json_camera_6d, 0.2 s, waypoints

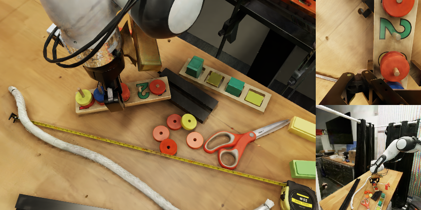R -87 -24 605, 10 44 89, 16 88 -45, 53. Camera 555, 0 -46 -89
{"arm": {"position": [-0.087, -0.024, 0.605], "rotation": [0.982, -0.186, -0.013, 0.160, 0.879, -0.450], "gripper": 0.053}}

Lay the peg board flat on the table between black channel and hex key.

{"arm": {"position": [-0.081, -0.049, 0.569], "rotation": [0.924, -0.371, 0.095, 0.375, 0.822, -0.429], "gripper": 0.013}}
